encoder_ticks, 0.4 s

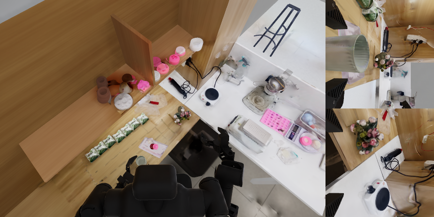R joints 27 -11 -35 -155 -6 67 43, 383 -339 154, 80 23 -56, 28 -96 1, 108. L joints 52 37 -16 -114 6 -31 1, 219 95 49, 81 -57 -16, -58 -82 0, 92. Camera 64 -39 1214, 41 0 -91, -2 -100 -1
2353,1924,1652,282,1981,2811,2540,108,2639,2470,1861,746,2112,1696,2060,92

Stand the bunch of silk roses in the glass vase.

2353,1924,1652,282,1981,2811,2540,108,2779,2527,1928,698,2111,1623,2093,92
